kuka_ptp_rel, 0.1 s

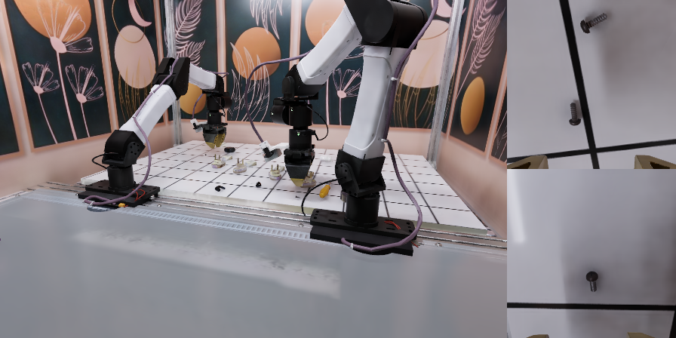R joints 50 81 45 -56 0 -42, 134 -152 50, -2 -3 -100, 100 3 -2, 28. L joints -5 143 130 -77 0 -88, 479 264 49, -1 0 -100, 99 -13 -1, 29. Camera -599 -283 295, 91 32 -28, 33 -94 0

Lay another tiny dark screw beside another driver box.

R: PTP_REL {A1 0.14, A2 -0.10, A3 -0.03, A4 0.10, A5 0.14, A6 0.00}
R: GRIP(28.9)
L: PTP_REL {A1 -0.09, A2 -0.02, A3 -0.04, A4 0.08, A5 0.00, A6 -0.09}
L: GRIP(29.0)
